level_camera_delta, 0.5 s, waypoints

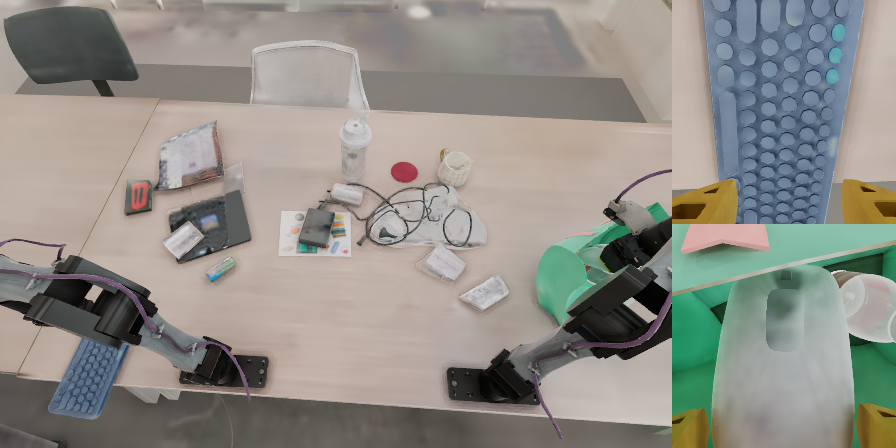R 597 680 339, 3 99 15, 94 -8 34, 61. L -569 781 241, 5 100 3, 100 -5 -7, 42. Camera 912, 0 85 53, 100 0 0

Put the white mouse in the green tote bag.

R493523494488499507482 L500500500500500500501
